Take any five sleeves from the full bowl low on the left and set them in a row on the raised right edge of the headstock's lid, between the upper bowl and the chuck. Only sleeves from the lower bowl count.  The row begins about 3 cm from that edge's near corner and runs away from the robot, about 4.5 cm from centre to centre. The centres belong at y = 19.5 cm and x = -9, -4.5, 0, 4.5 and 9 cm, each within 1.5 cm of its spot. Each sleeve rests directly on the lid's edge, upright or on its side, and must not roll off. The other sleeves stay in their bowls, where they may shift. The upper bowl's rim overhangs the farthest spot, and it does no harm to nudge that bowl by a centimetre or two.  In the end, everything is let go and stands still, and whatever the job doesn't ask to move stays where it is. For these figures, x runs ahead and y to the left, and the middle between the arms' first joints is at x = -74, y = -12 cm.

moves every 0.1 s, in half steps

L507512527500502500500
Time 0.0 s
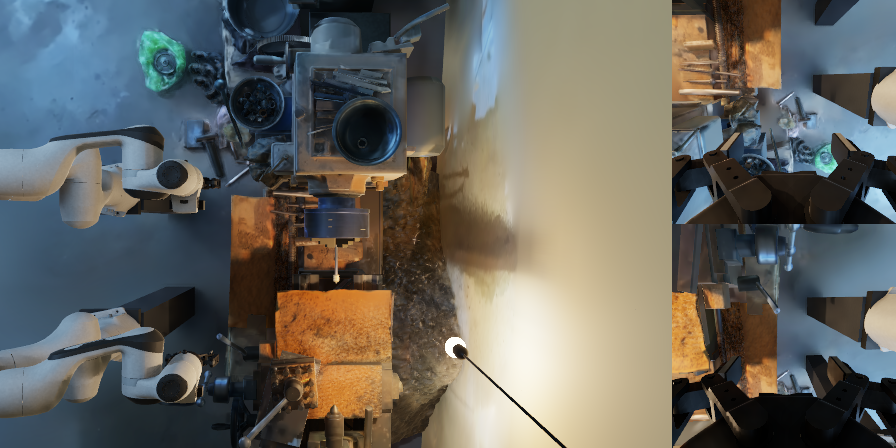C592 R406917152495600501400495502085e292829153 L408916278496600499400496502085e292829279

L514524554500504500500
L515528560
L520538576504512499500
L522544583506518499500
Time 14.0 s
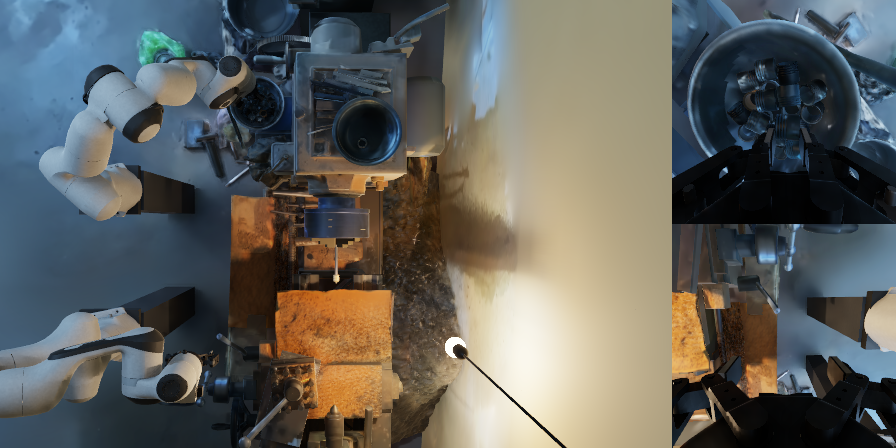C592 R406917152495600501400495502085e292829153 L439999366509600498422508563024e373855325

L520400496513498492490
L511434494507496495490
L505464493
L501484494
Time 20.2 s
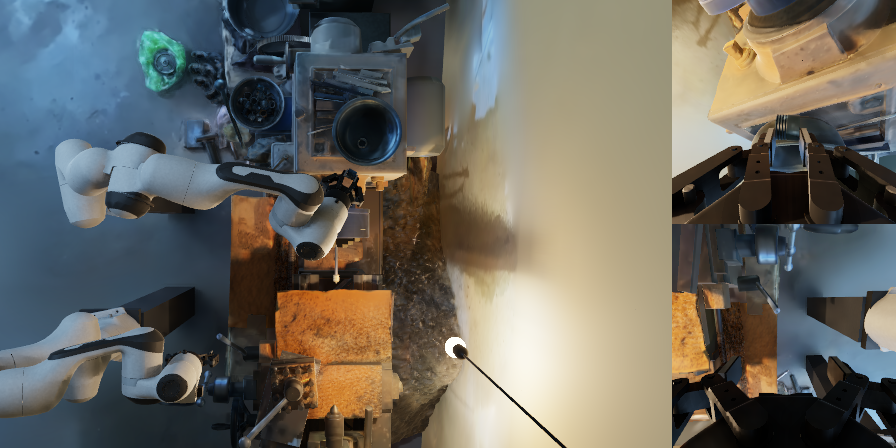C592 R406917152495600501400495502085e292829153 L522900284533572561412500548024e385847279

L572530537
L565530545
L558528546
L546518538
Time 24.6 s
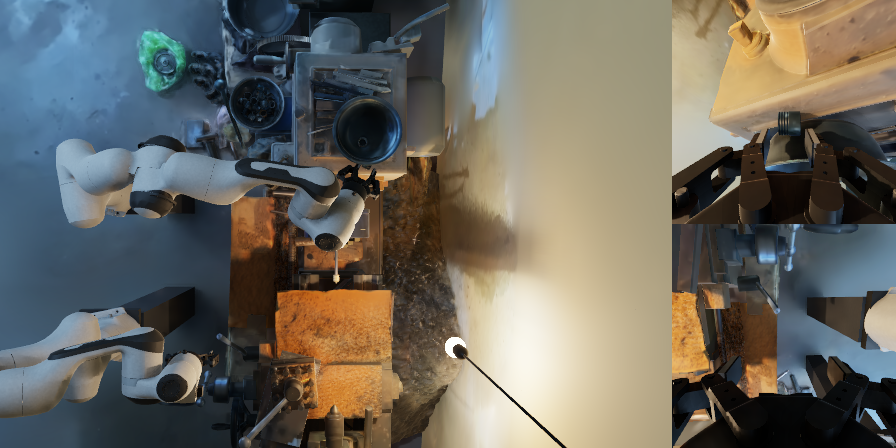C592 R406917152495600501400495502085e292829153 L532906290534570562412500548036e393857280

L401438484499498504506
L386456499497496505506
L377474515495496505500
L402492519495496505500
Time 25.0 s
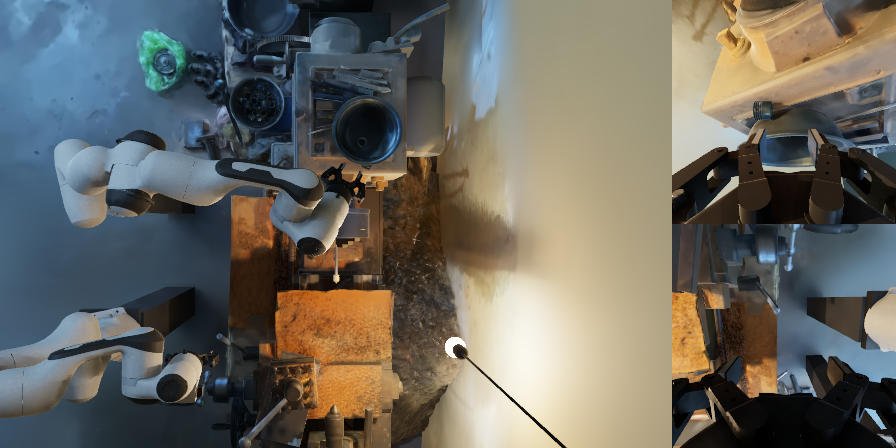C592 R406917152495600501400495502085e292829153 L519897288532571562412498547042e383845281

L404500518494498503500
L403504514492498501500
L396504511488498502500
L416500510490500500500
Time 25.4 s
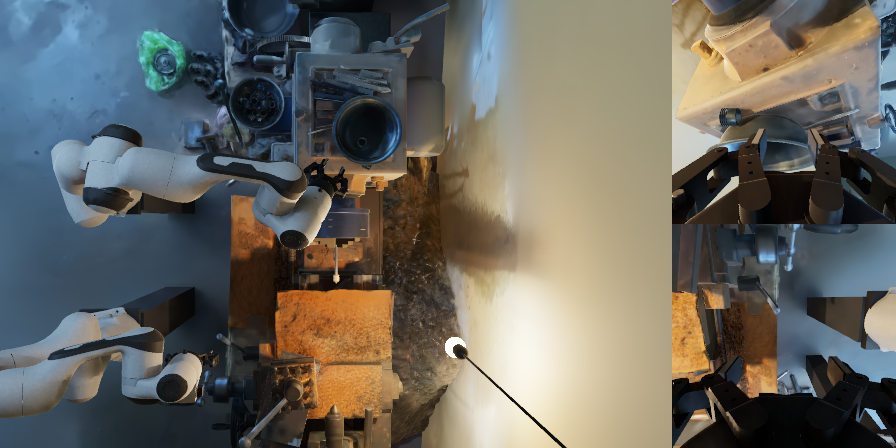C592 R406917152495600501400495502085e292829153 L507898291529574560411497546042e372836282

L412494510490500500500
L410494509488500502500
L400494509487500505500
L420494507489502504500
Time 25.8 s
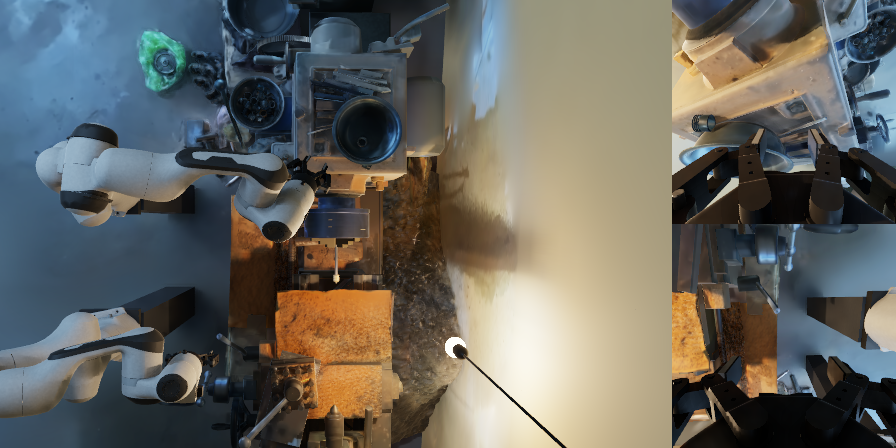C592 R406917152495600501400495502085e292829153 L495897294527578557411498545042e361830281

L419492511489502504500
L417496512489504504500
L409498513487504505500
L427496510488504502500
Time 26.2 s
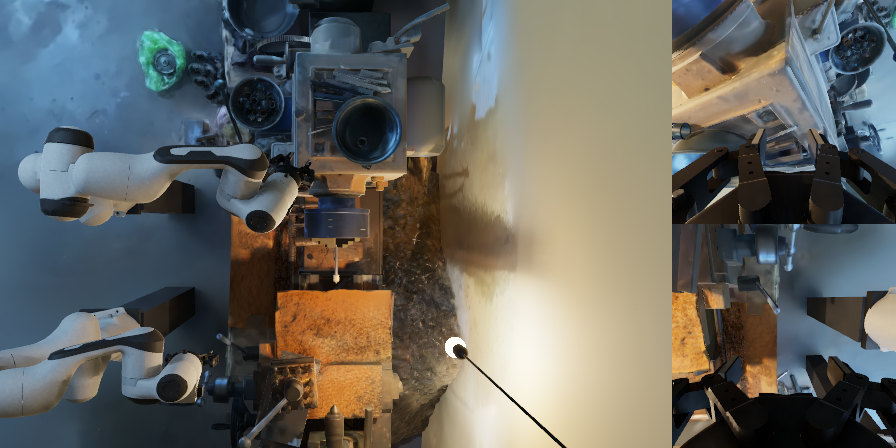C592 R406917152495600501400495502085e292829153 L483898296524582553410498544042e350825278

L426500518488504502500
L425508522488504502500
L418516528486504503500
L437512522488504502500
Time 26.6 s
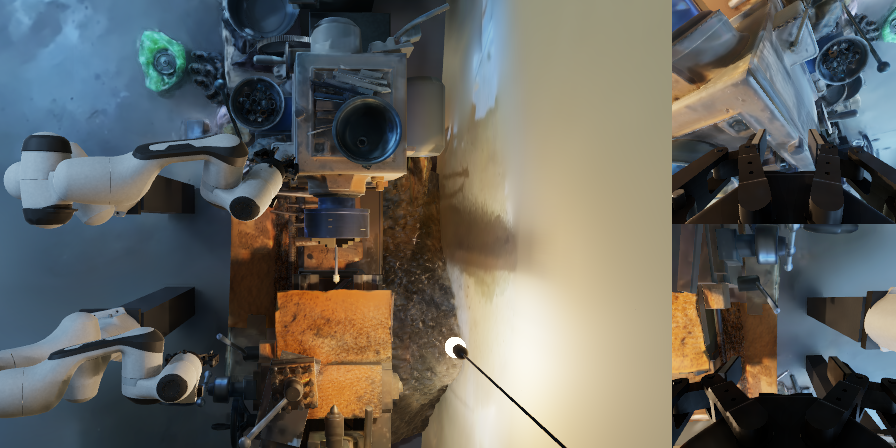C592 R406917152495600501400495502085e292829153 L471900300521585548410498544042e340823274

L440518526488504502500
L444526529488504502500
L442536535486504503500
L457528529488504502500
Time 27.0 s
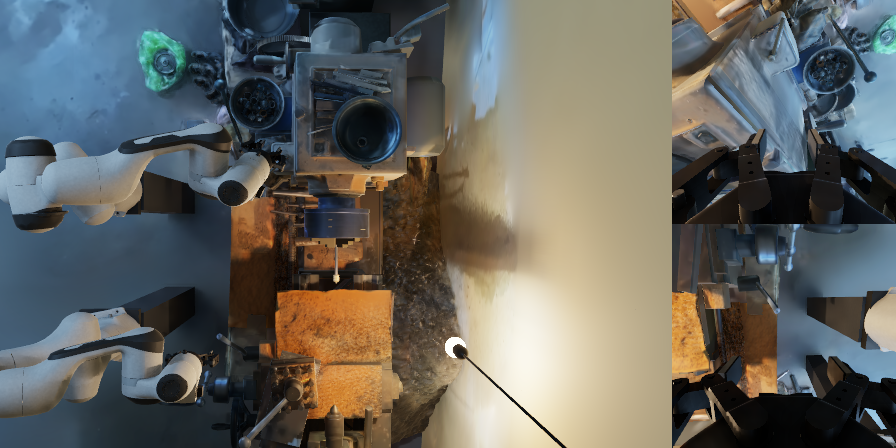C592 R406917152495600501400495502085e292829153 L462905306518588544410497543042e334822272

L466534533488506500500
L472540536486506501500
L471552542484506503500
L482540532488504502500
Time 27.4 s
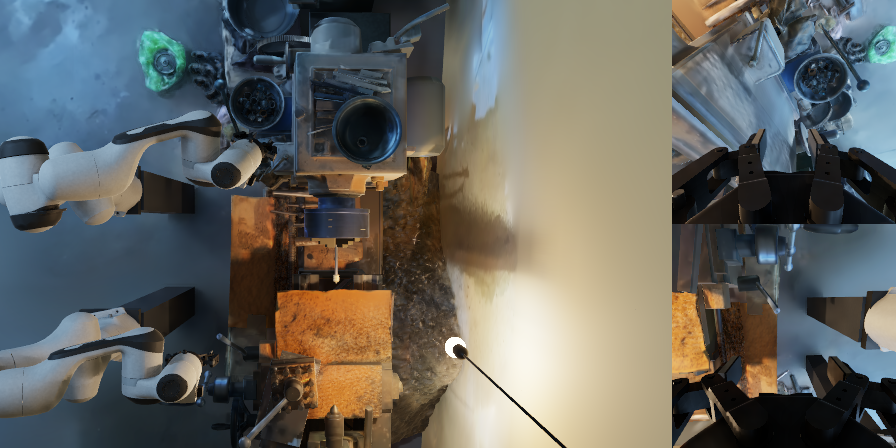C592 R406917152495600501400495502085e292829153 L455912313516591539410497543042e332822272

L490544534488504500500
L498550533486504501500
L502562540484506501500
L506552533486506503500
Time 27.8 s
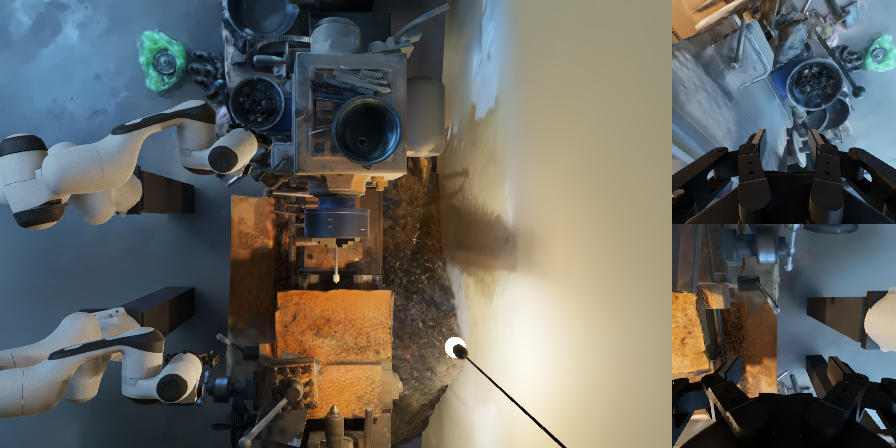C592 R406917152495600501400495502085e292829153 L451920320514593534409498542042e333822274

L511558537486506503500
L513562538484504503500
L514570544482504503500
L517556535486504501500
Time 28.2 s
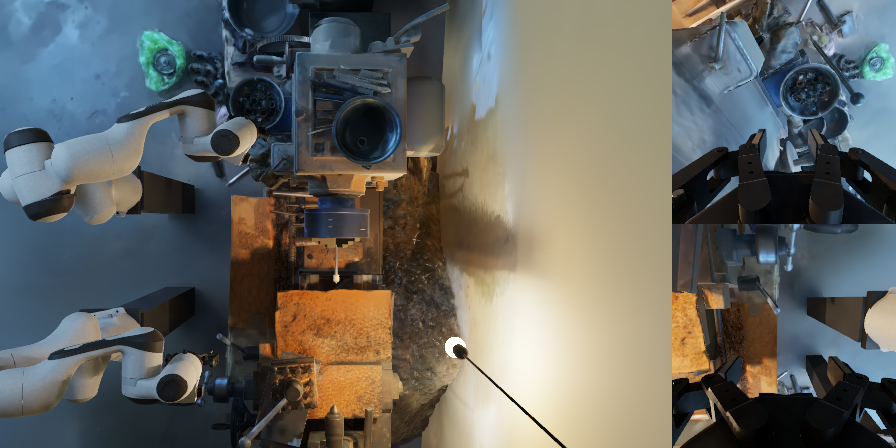C592 R406917152495600501400495502085e292829153 L449929326510595529409497542042e337822278

L518560539486504501500
L518564541484504501500
L517572548484504503500
L520558539486504501500
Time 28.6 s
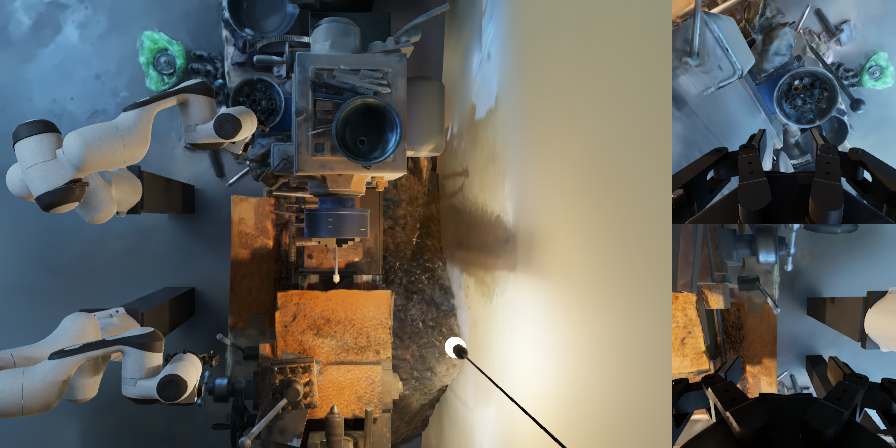C592 R406917152495600501400495502085e292829153 L446938333508597523409497542042e342823283

L522560543486504501500
L525562546486504501500
L525568554484504503500
L529556545486504501500
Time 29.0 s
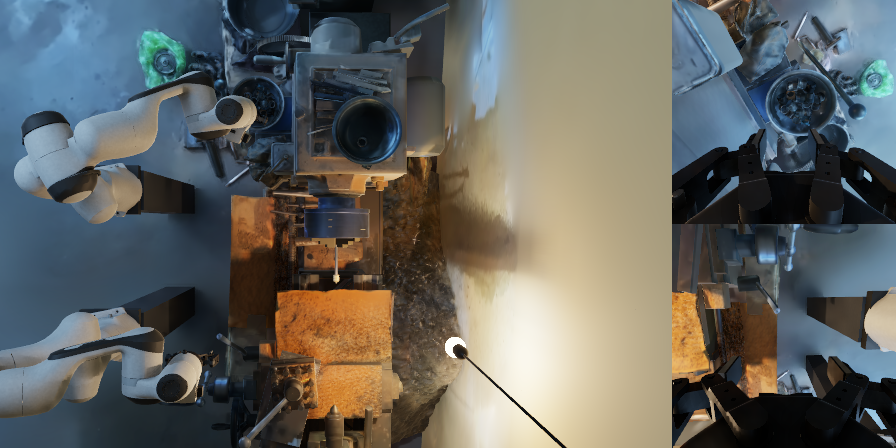C592 R406917152495600501400495502085e292829153 L444947339505598517409497542042e347825289

L530560549486504501500
L530566551486504501500
L527574556484504503500
L529560547488504500500
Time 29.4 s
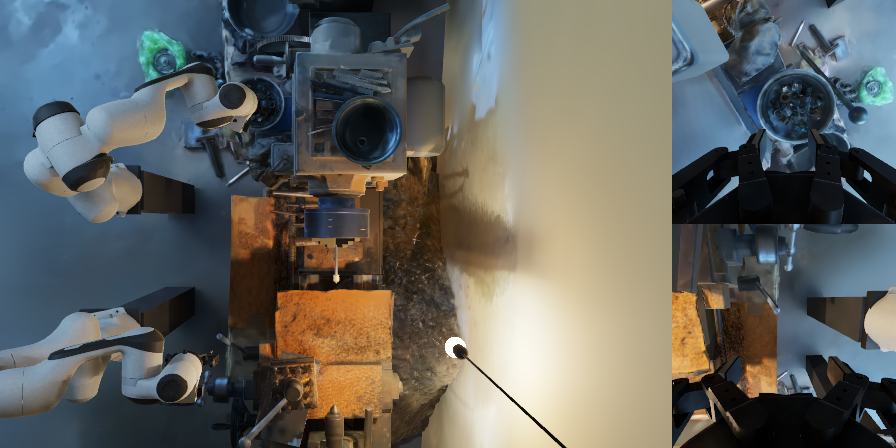C592 R406917152495600501400495502085e292829153 L442956346502599511409497541042e353828295

L532566549488504500500e563540551
L532572549488504500500e565544553
L530580553488504500500
L532566543490504500500
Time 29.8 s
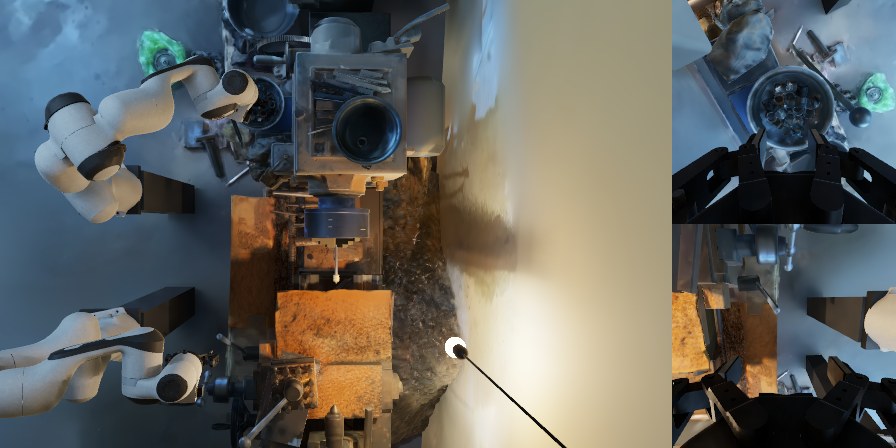C592 R406917152495600501400495502085e292829153 L441966352499600506409497541042e359832302

L534574540492504500500
L534578542491504498500
L531588547491504498500
L531574543493504497500
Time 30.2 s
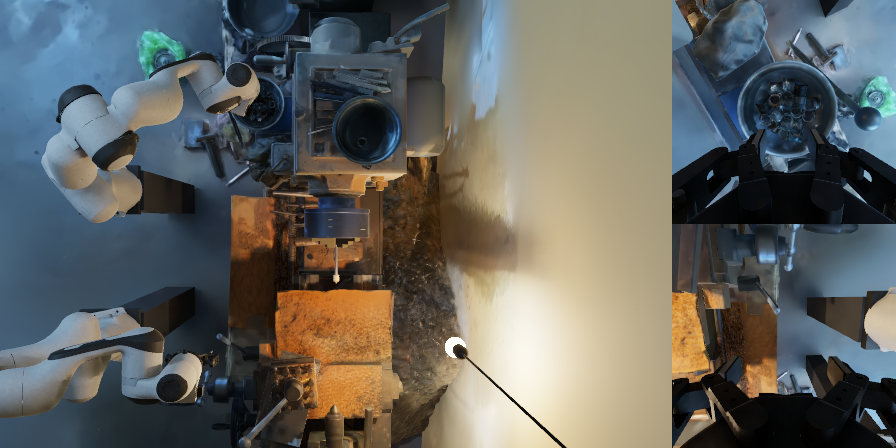C592 R406917152495600501400495502085e292829153 L440975356498600502409497542042e365838308

L530580541495502497500
L532580539
L533580534497504496500
L531576533497504496500
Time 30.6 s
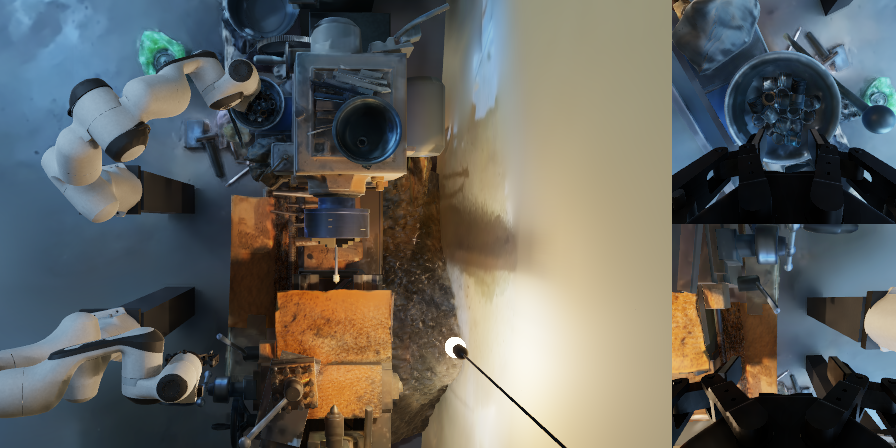C592 R406917152495600501400495502085e292829153 L440984360497600501409497541042e369843313

L532558529497504496500
L531550525499504496500
L533542522499504496500
L532538520501504496500
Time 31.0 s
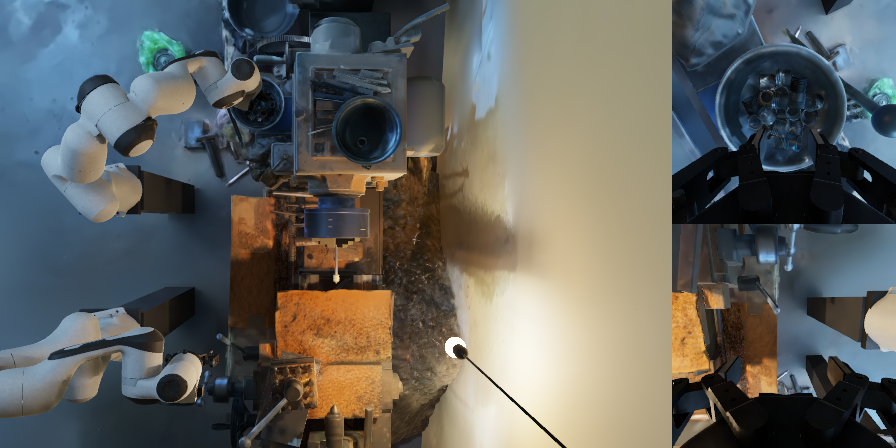C592 R406917152495600501400495502085e292829153 L440992362497600500409497541042e372848316

L530536519501504496500
L530534517501504496500
L528534517501504496500
L528534517501504496500
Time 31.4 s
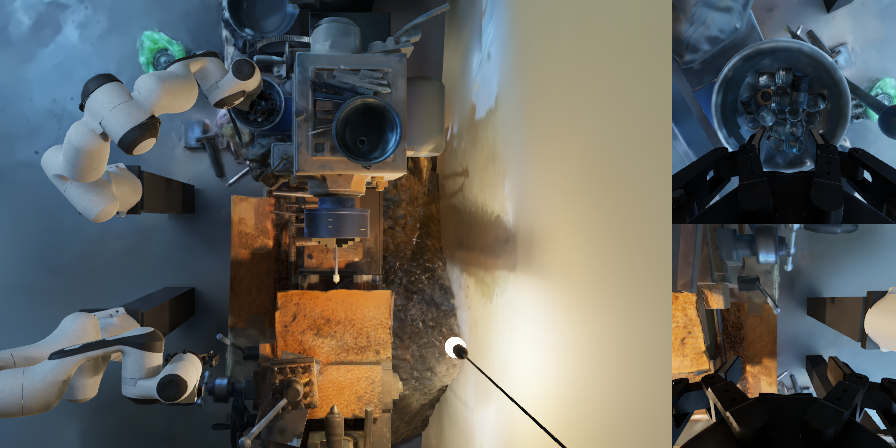C592 R406917152495600501400495502085e292829153 L440995363497600500409498541042e374850318

L528534517501506496500
L528528517501506496500
L527522515501506496500
L527516515501504496500
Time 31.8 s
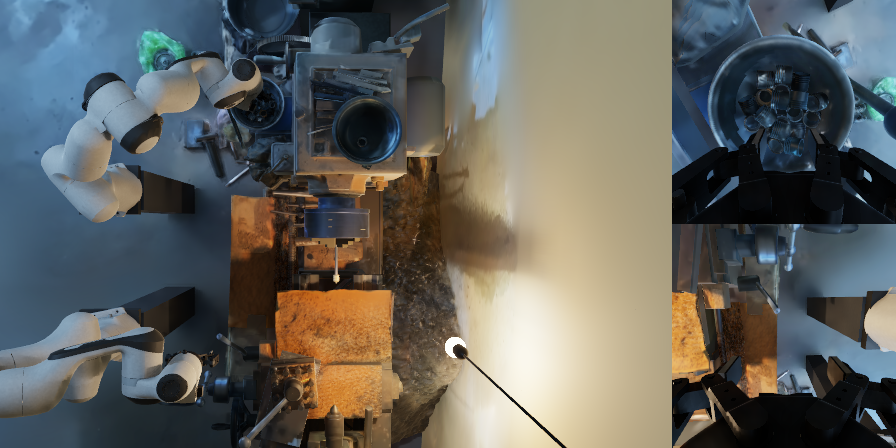C592 R406917152495600501400495502085e292829153 L441997363497600499409498541042e374851319

L527514515
L527512515
L525512514
L522512510
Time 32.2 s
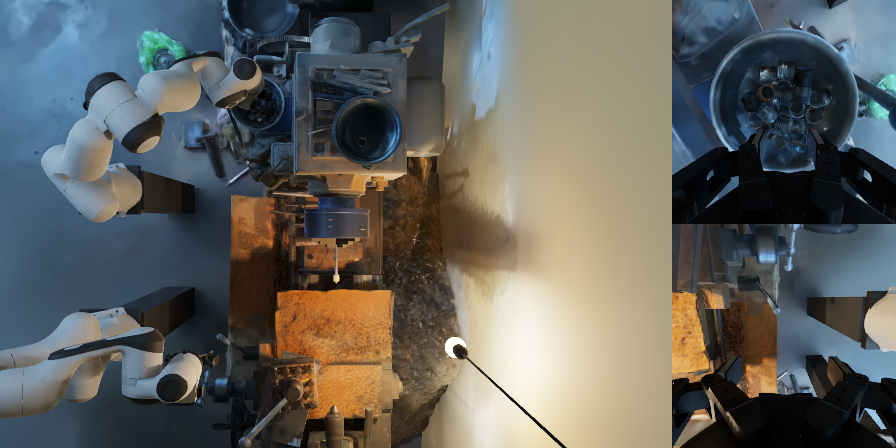C592 R406917152495600501400495502085e292829153 L442998364498600500409498542042e375852319

L516510507
L511508502
L506502499
L502498498
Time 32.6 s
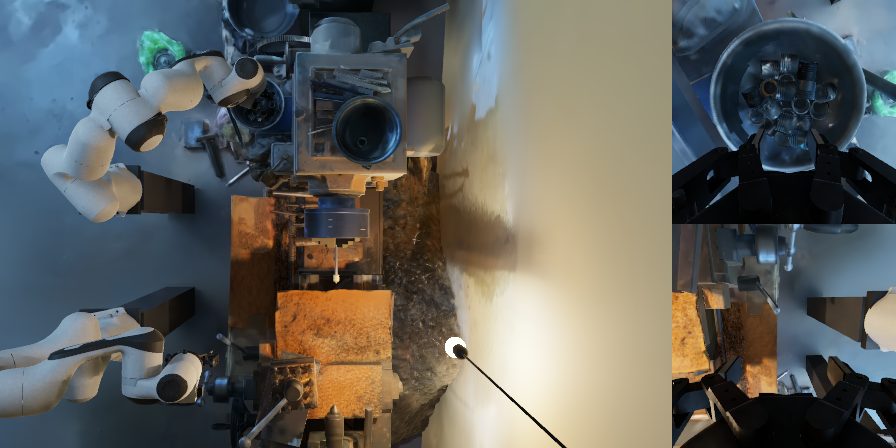C592 R406917152495600501400495502085e292829153 L444999365499600500410499543042e376854320

L499496496
L499496494
L499496494
L499496494
L497496496
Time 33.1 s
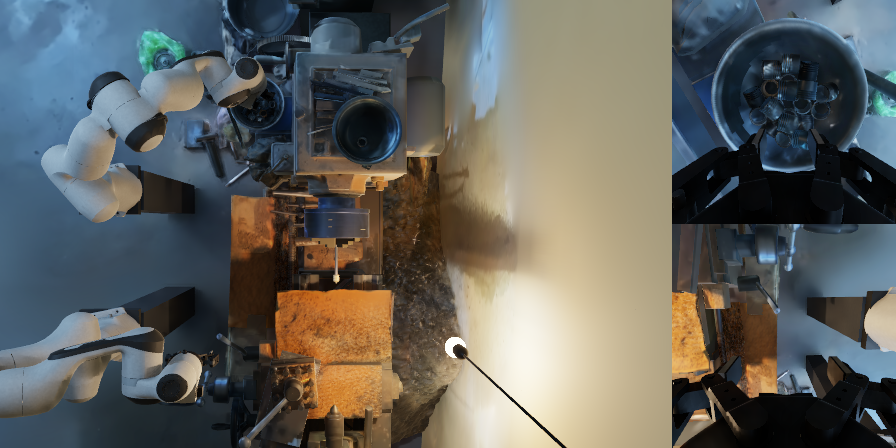C592 R406917152495600501400495502085e292829153 L444999365499600500410499543042e376854320

L497496496
L496496499
L496496499
L489496494500486500500
L482498489500470500500
L477498488500458502500
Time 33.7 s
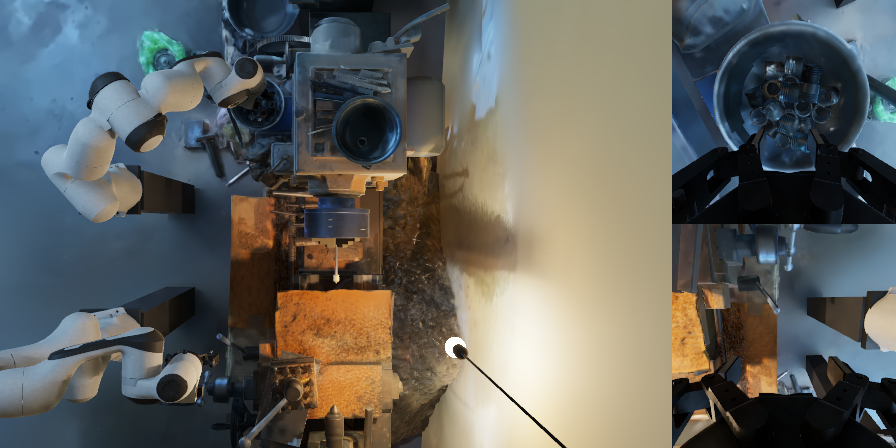C592 R406917152495600501400495502085e292829153 L444999364500600499407500536042e376854320

L477498488500450502500
L480496490502446502500
L482496491502446502500
L480496492502446502500
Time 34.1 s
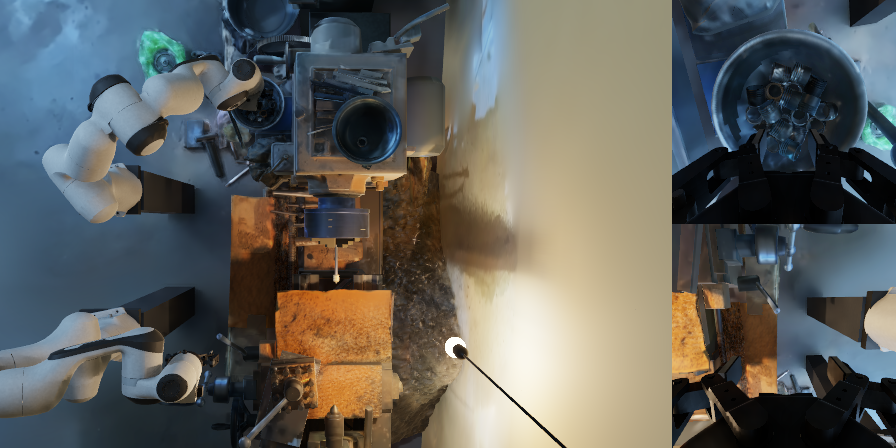C592 R406917152495600501400495502085e292829153 L442999363499600499401500512042e377853318

L480496492502444502500
L480496494502444502500
L480496494502444502500
L482496491502444502500
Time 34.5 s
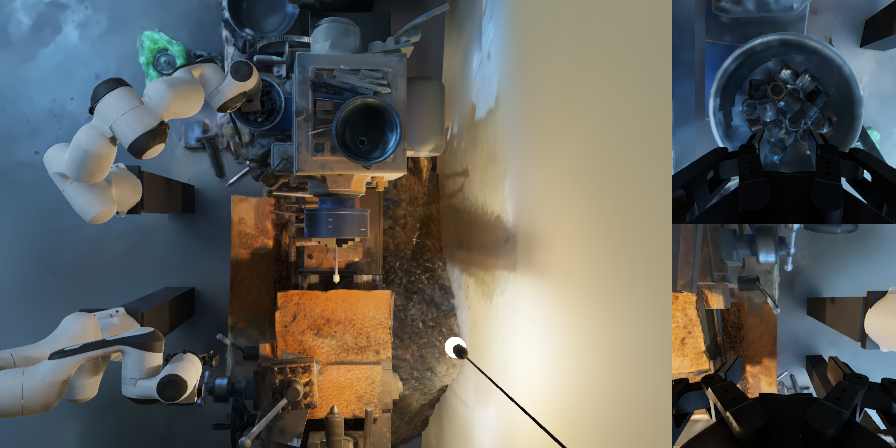C592 R406917152495600501400495502085e292829153 L440999362500600498401499485042e378853315

L482496491502444502500
L482496491502444502500
L482496491502446502500
L482496491502446502500
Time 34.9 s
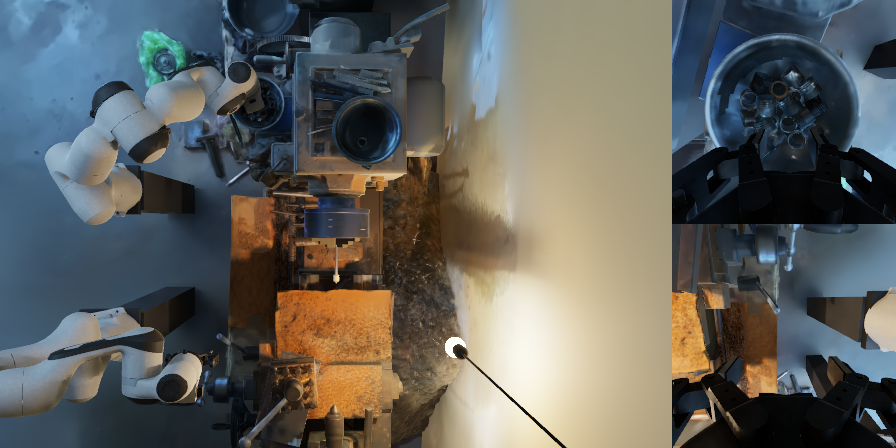C592 R406917152495600501400495502085e292829153 L438999361500600498408499460042e379852313

L482496491502446502500
L482496491502444502500
L482496491502444502500
L482498491502444502500
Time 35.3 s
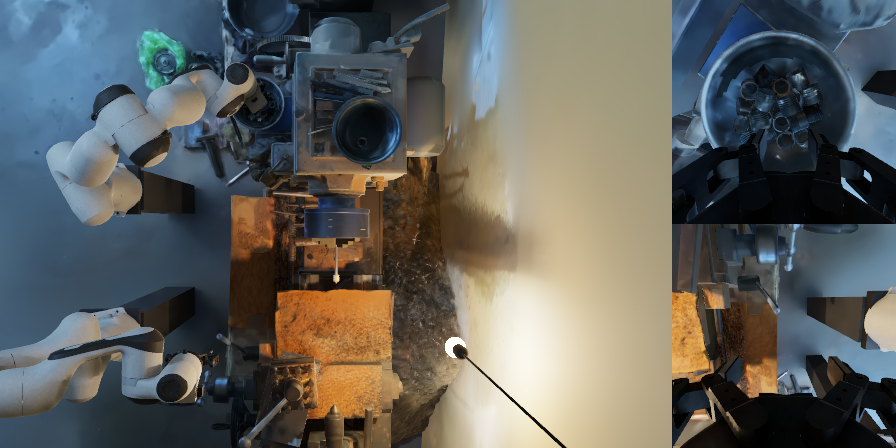C592 R406917152495600501400495502085e292829153 L437999360500600498422499437042e380851310

L482498491502444502500
L480498490502450502500
L479498488502456502500
L479498488500460500500
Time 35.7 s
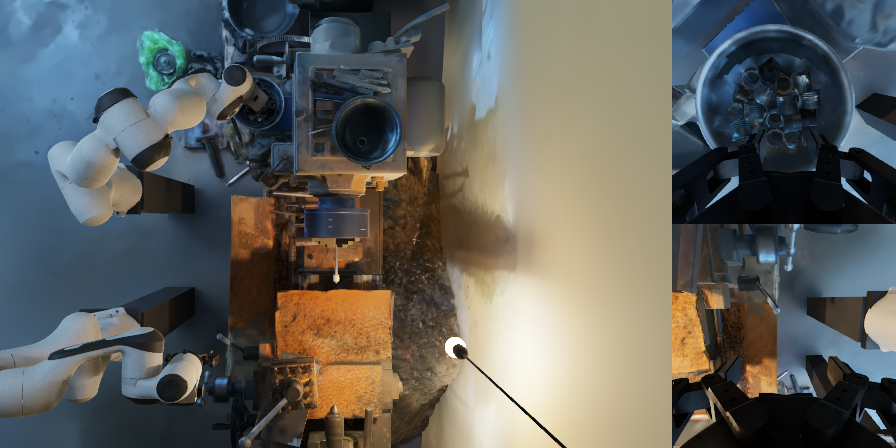C592 R406917152495600501400495502085e292829153 L435999359500600498439499421042e381851308

L482496491500472500500
L487496494502482502500
L491494498502490502500
L493494497502494502500
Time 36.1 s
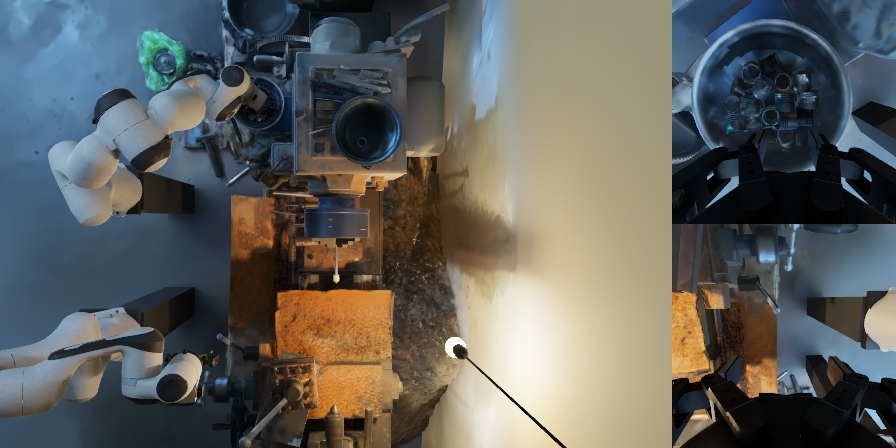C592 R406917152495600501400495502085e292829153 L433999359500600498445499416042e381851308

L495496495
L495496497
L495496497
L496498499
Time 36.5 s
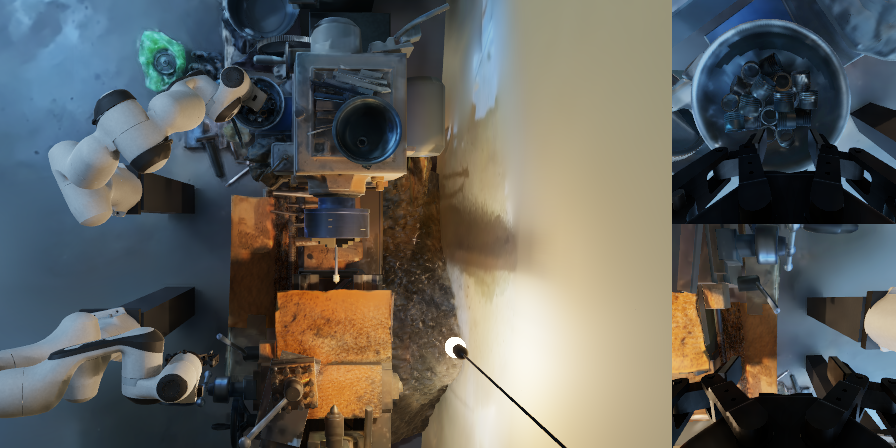C592 R406917152495600501400495502085e292829153 L433999358500600499447499415042e381850307

hold
hold
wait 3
L500518502500498500500
L500534502
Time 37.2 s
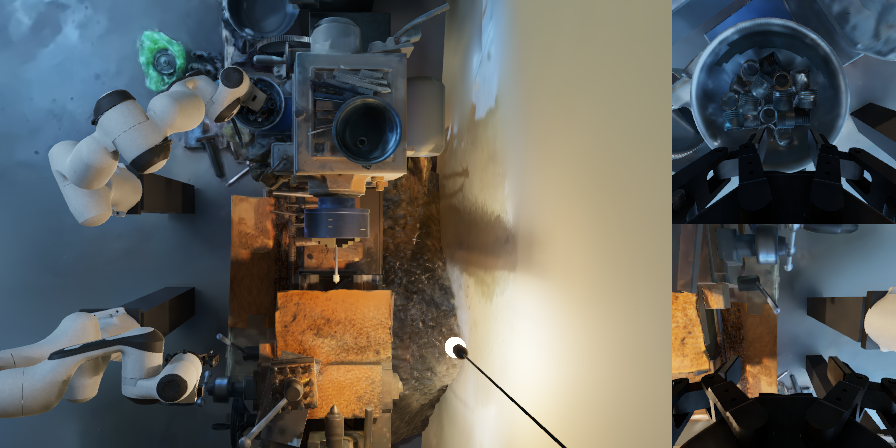C592 R406917152495600501400495502085e292829153 L433999358500600499448499415042e381850307

L502550502500494500500
L502562502500494500500
L506554501498494500500
L511550502
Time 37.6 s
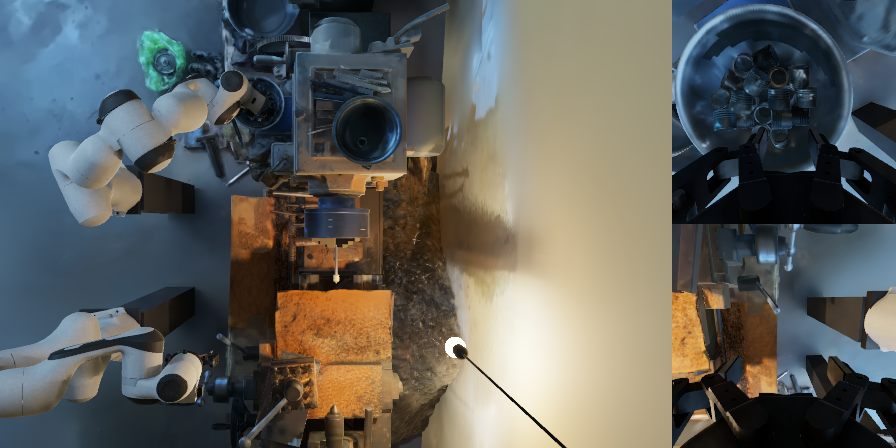C592 R406917152495600501400495502085e292829153 L431999357498600500449499414042e383853308

L516544507
L518542509
L518542509
L516542509
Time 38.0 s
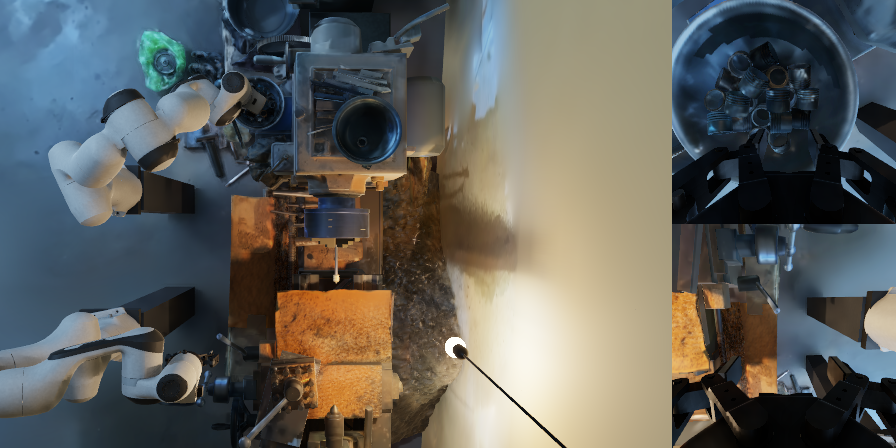C592 R406917152495600501400495502085e292829153 L431999358498600500449499414042e385855309

L516540507
L516534507
L518534507
L518536507
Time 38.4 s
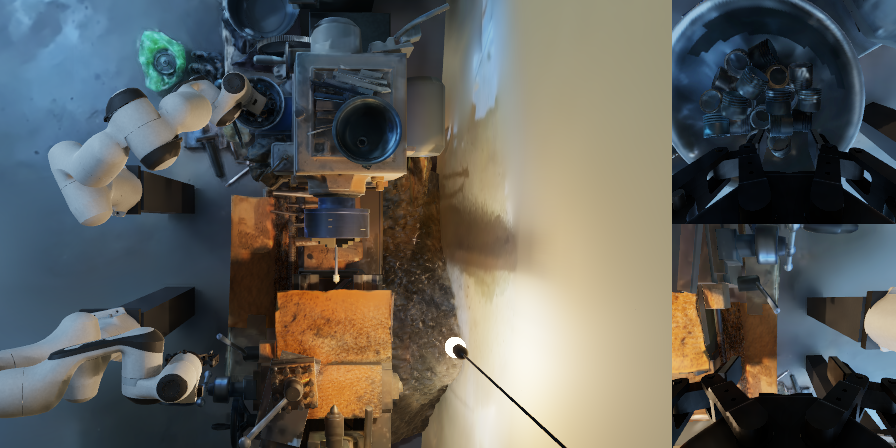C592 R406917152495600501400495502085e292829153 L431999358498600500449499414042e386857310

L517532505
L515530505
L515524505497496496500
L515522505497496496500
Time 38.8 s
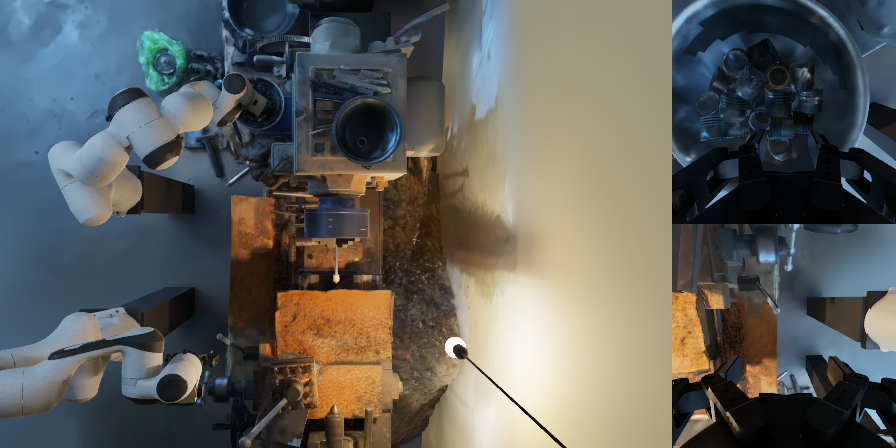C592 R406917152495600501400495502085e292829153 L431999358498600500449499414042e386858310

L517520505497496496500
L515518505497496496500
L513518506
L509514504
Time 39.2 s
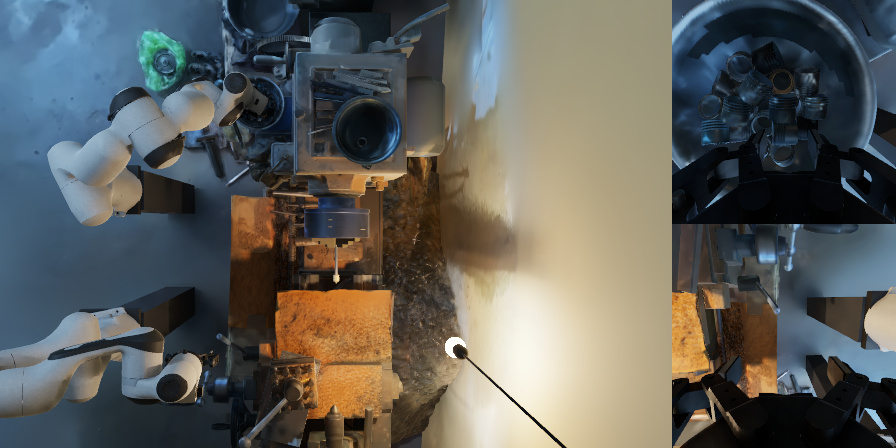C592 R406917152495600501400495502085e292829153 L433999358499600499451499413042e387860311

L505508503
hold
hold
L500496498
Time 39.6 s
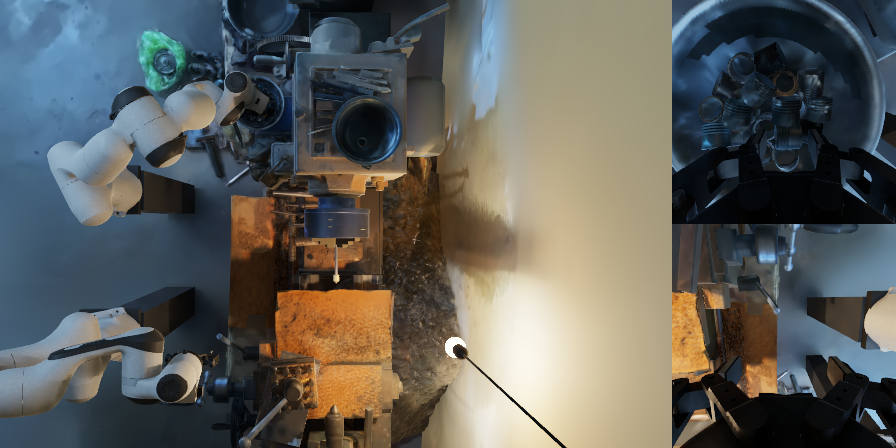C592 R406917152495600501400495502085e292829153 L433999359499600499451499413042e388861312

L498496498
L498496498
L498496498
L498496498
L498496498
L498496498
L498496498
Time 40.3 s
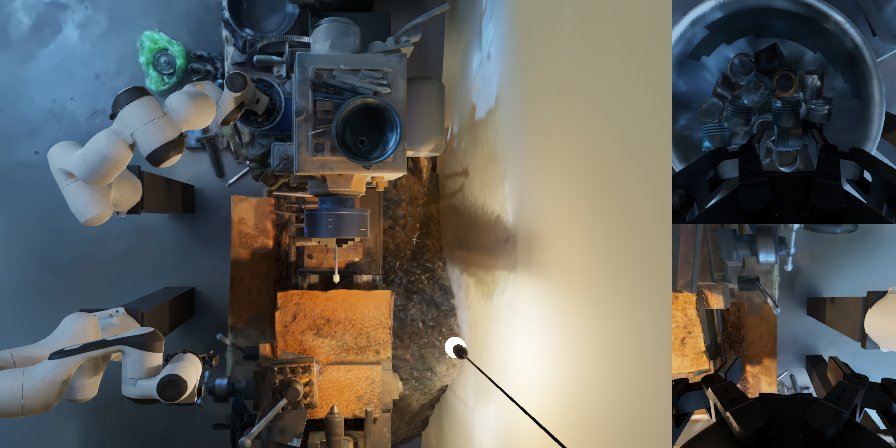C592 R406917152495600501400495502085e292829153 L433999359499600499451499413042e388861312

L498496498500500500460
L498496498500500500460
L498496498500500500462
L498496498500500500471
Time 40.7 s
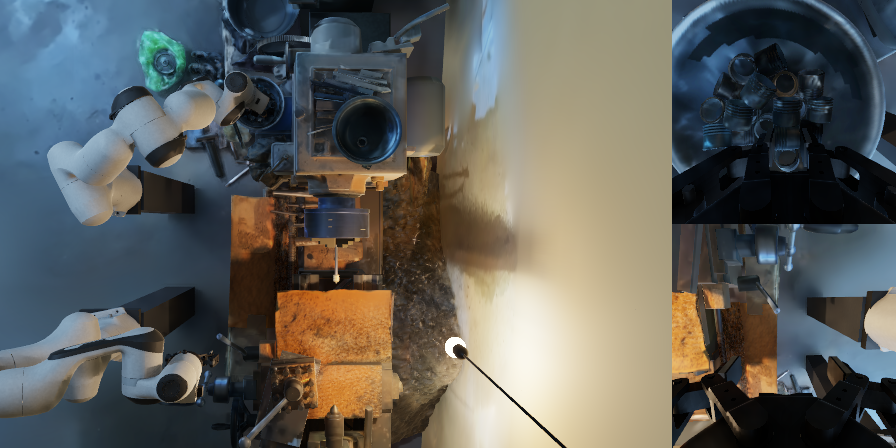C592 R406917152495600501400495502085e292829153 L433999359499600499451499413025e388861312

L498496498500500500475
L495498497500500500475
L498498498500500500475
L498498498
hold
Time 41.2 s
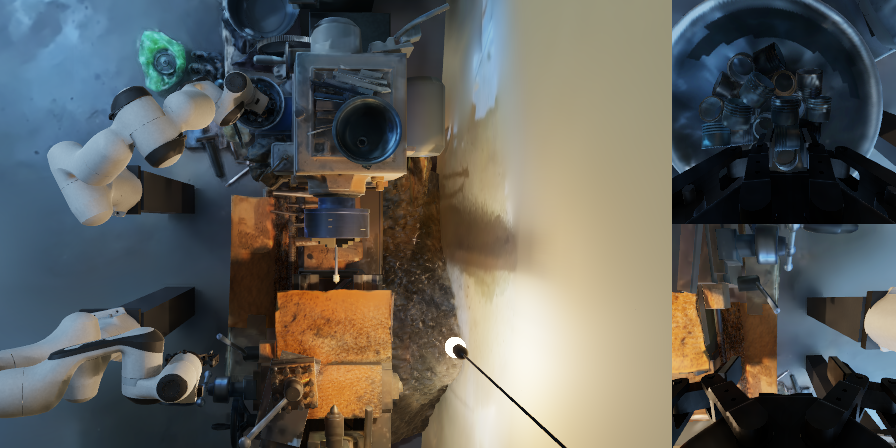C592 R406917152495600501400495502085e292829153 L433999359499600499451499413025e387861312

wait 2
L500492500
L500482500
L500466500
L500452500500504502490
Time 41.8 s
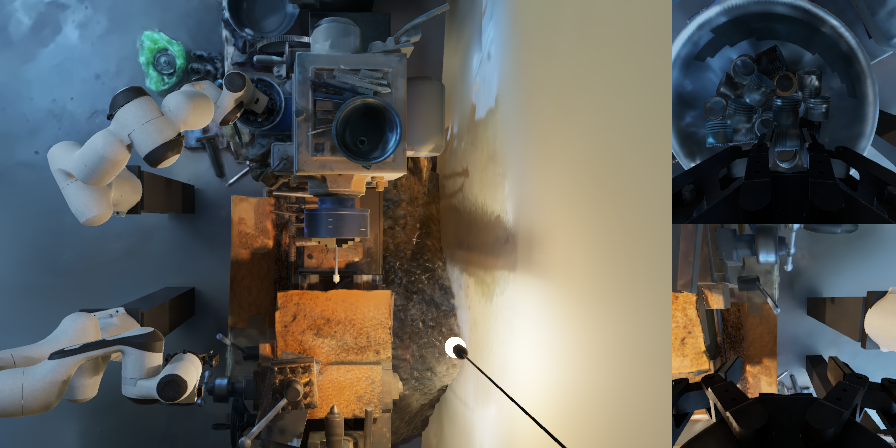C592 R406917152495600501400495502085e292829153 L433999359500600500451500413025e387859311

L498444500509514506490
L494440499517524513490
L491442496522532520490
L492446491524534522490
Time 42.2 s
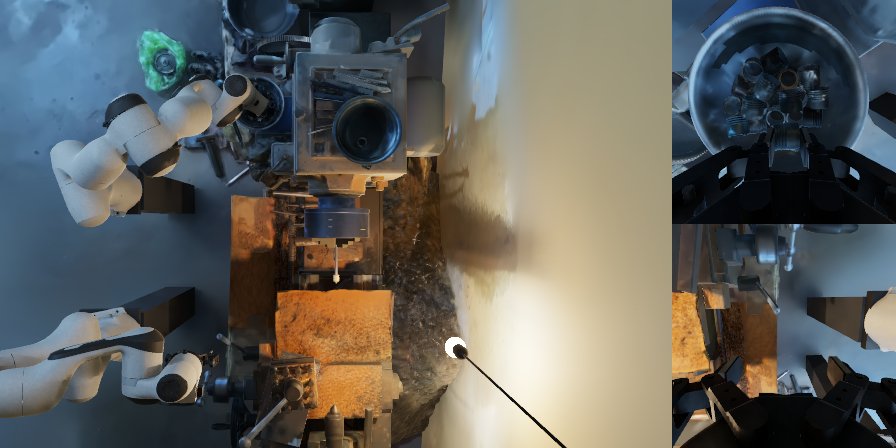C592 R406917152495600501400495502085e292829153 L434999360498600508440505420025e386854304

L490448492525534524490
L489450496527534523490
L488444500527532523490
L488438502527530523490
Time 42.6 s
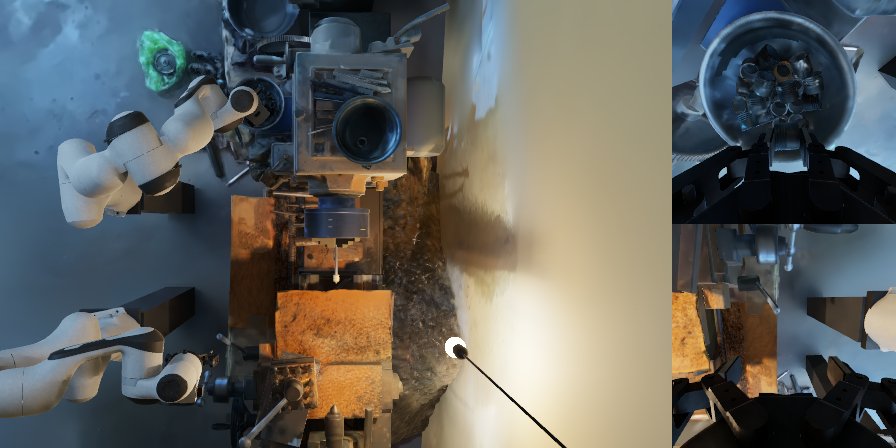C592 R406917152495600501400495502085e292829153 L434998359492597522426509434025e387851293

L488452502519520517490
L490468502512510512490
L488484502506502509490
L487492507503498507490
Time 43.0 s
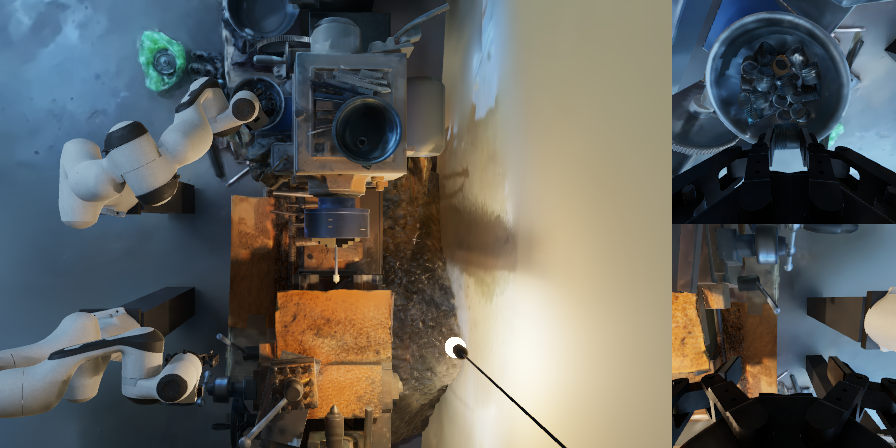C592 R406917152495600501400495502085e292829153 L434994359491596528421510440025e387849287

L489494508503498507490
L491494506503498507490
L497494505503498506490
L502494502
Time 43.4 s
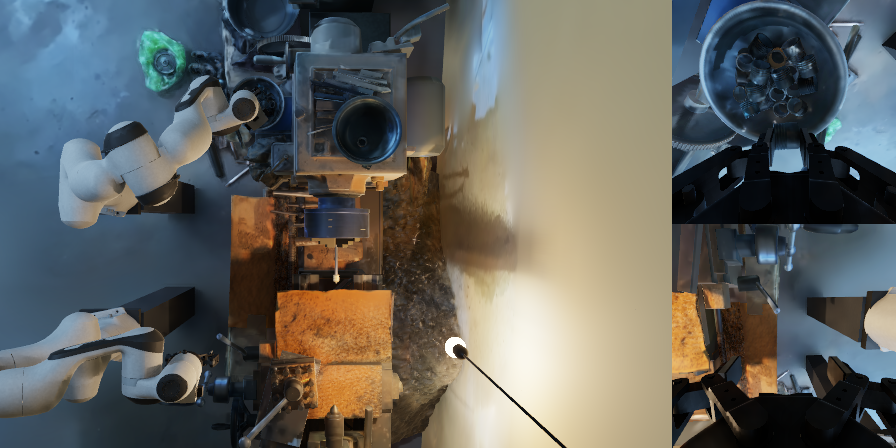C592 R406917152495600501400495502085e292829153 L432993359488595529421508439025e387849287

L506496501
L506498501
L505500503
L503502504
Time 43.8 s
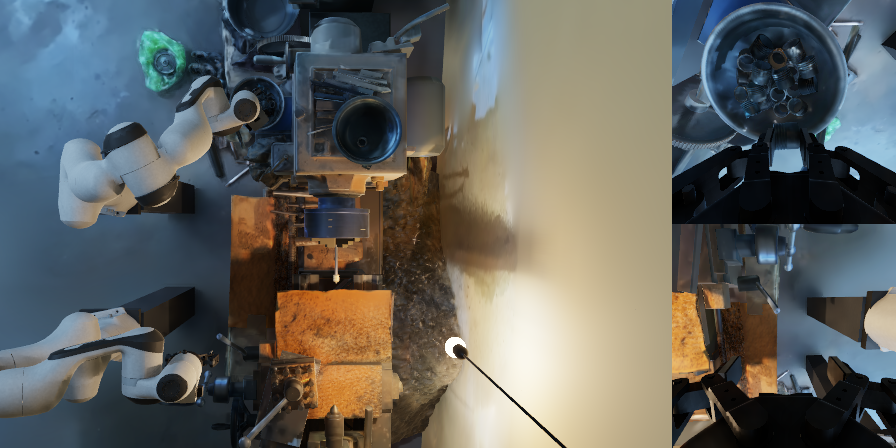C592 R406917152495600501400495502085e292829153 L433992359487595529421508439025e386848286

L501502504
L500504502
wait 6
L500466492
L503426481502504500490
L505386464502510500490
L508356446502516498490
